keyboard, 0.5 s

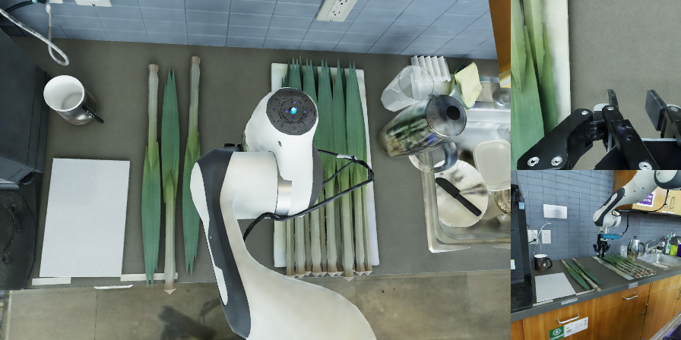R 98 769 167, -3 100 3, -100 -3 -2, 34. Camera 998, 14 97 18, 99 -14 0

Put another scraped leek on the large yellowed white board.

> a66 f21 w17 z10
